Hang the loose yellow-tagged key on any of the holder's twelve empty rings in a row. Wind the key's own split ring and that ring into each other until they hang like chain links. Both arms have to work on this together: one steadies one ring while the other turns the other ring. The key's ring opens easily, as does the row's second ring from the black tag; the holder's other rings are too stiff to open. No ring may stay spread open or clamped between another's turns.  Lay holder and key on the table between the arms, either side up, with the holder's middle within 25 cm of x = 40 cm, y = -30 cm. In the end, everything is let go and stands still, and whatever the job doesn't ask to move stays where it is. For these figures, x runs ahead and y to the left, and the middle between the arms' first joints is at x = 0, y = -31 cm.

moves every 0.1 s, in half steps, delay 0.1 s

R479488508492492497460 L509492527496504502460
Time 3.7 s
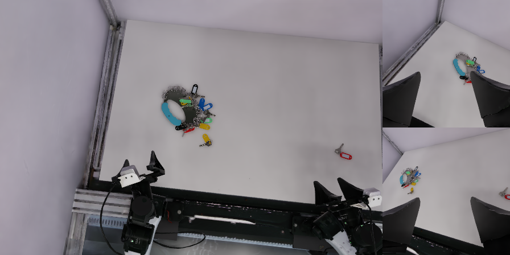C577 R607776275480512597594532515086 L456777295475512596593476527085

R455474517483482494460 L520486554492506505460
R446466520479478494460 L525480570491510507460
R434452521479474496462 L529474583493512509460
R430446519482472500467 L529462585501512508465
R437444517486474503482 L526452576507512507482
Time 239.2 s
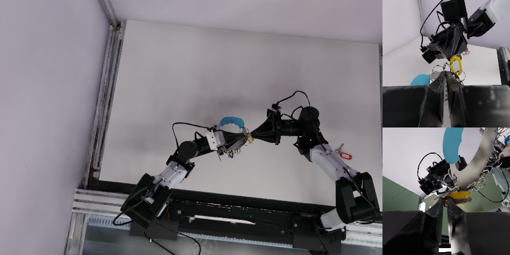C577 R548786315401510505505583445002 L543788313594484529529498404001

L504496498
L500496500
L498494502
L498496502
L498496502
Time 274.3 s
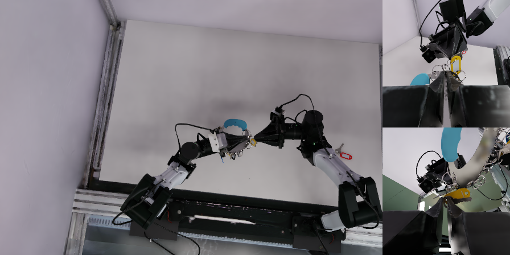C577 R551786312401510506505583445002 L545787310595484526526499404001

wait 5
R498500500
R496500498
R496500498500498500499
R496500498
R496500496
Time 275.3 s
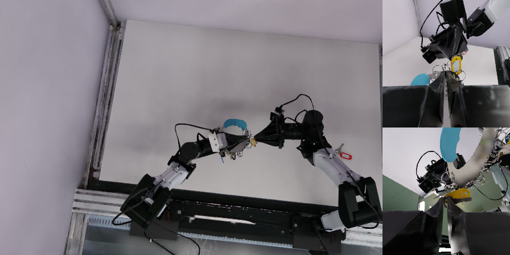C577 R551786312401510506505583445002 L545787311595483527527499404001

R494500497
R494500497
R496500496
R496500498
hold
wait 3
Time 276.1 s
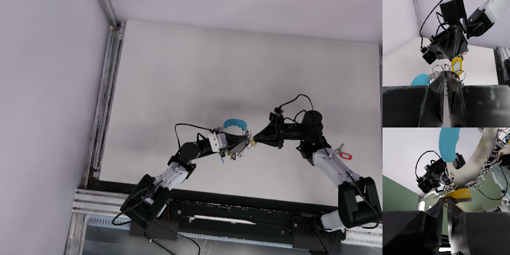C577 R551786311401510505505583445002 L545787311595483527527499404001

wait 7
R502500502 L502500500
L502502498
R502500502 L502502498
R504498504 L502500498
R504500504 L502502498
R507498505 L502502498500502500499
R504500504 L504502496
R507498505 L504502496
R504500504 L504502496
R504500504 L504502496
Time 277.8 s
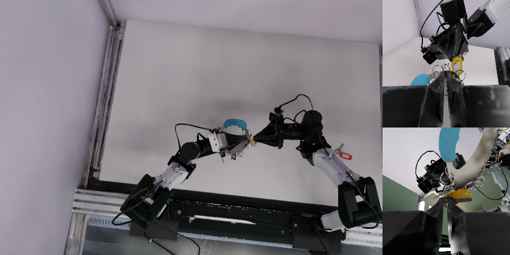C577 R551785312401510505505583445002 L545787311595483527527499404001

R506502503 L504502496
R506502503 L504502496
R506502503 L504502496
R504502502
R504504500
R502506498
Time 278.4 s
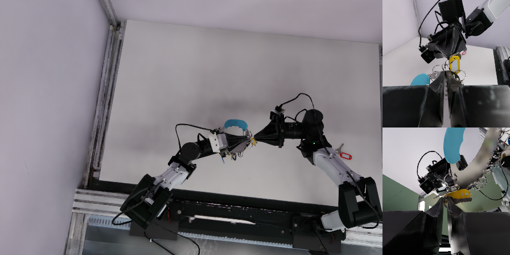C577 R551785312401510505505583445002 L545787310595483526527499404001

R500504498
hold
hold
hold
hold
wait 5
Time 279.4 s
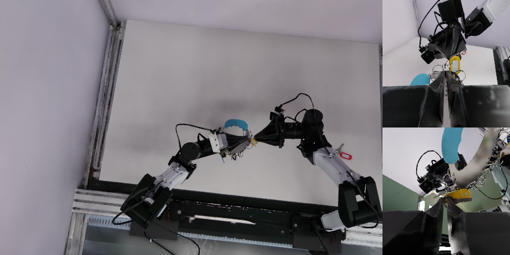C577 R551785312401510505505583445002 L546787310595483526526499404001

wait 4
R498500498
R496500496
R496500496 L500500498
R496500496
R496500496 L502500498
R496500496
R496500496
R496500496
R496502496
R496502496
R498502496
hold
hold
hold
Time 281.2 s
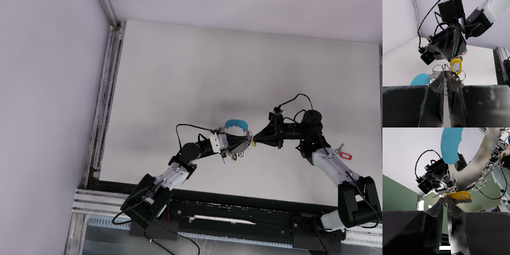C577 R550786311401510504506583445002 L546787310595483526526499404001

hold
R502496502
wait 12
R500498500
R502498502
hold
hold
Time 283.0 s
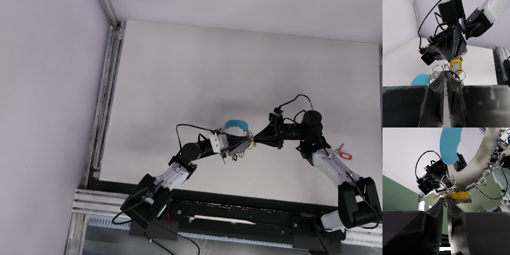C577 R551786311401510505506583445002 L546787310595483526526499404001

R500496502
hold
hold
hold
hold
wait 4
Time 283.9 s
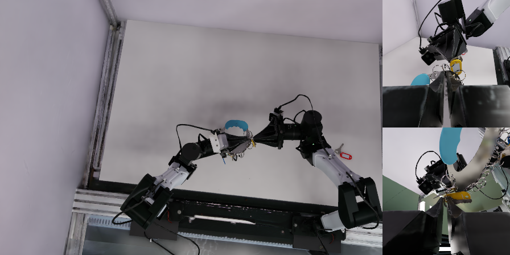C577 R551786311401510505506583444002 L546787310595483526526499404001

hold
hold
hold
hold
hold
hold
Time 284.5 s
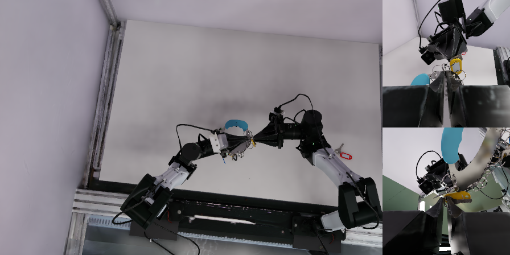C577 R550785312401510505506583445002 L546787310595483526527499404001

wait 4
R502502500 L500500498
R502502500 L502500498500502500499
R504504502 L502500496
R504504502 L504500496
R504504502 L505500493
R504504502 L505500493500502498499
R504504502 L504500496
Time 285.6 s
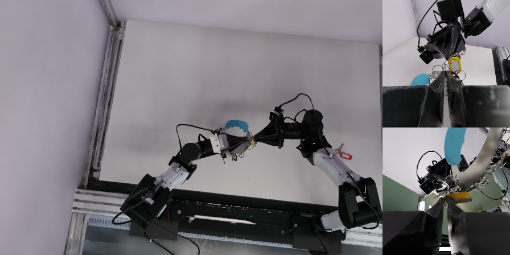C577 R551785312401510505505583445002 L546787309595483525525499403001

R502504500 L502500498
R502504500
R500504498
R500504498
R500504498
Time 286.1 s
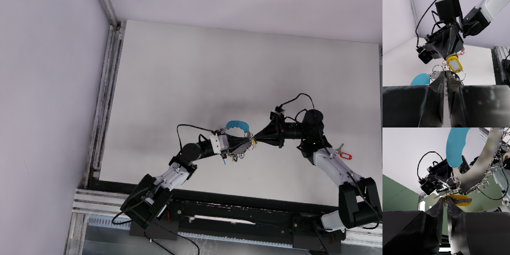C577 R551785312401510506505583445002 L546787309595483525525499403001

R500504498
L502504500
L502506500
L500506500
L500506502
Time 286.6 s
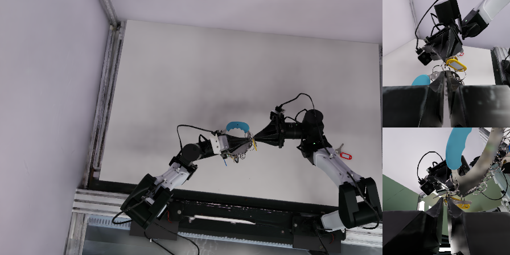C577 R551785312401510505505584446002 L547786308595482524524500403001

L498506502
L498506502
L498504502
hold
hold
